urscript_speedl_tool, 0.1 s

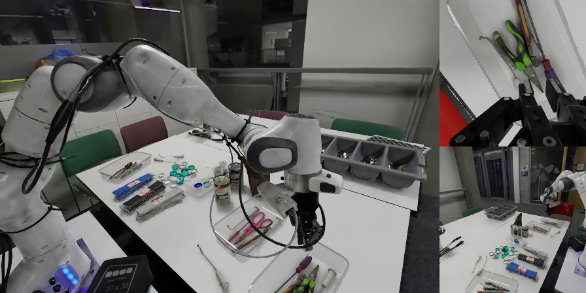R 194 488 416, 6 98 -18, -26 19 95, 23. Camera 627, -3 41 91, 100 7 0

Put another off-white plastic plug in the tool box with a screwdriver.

speedl(in_tool([0.127, -0.001, -0.015, -0.10, 0.09, 0.71]), a=5)
rq_move(187)
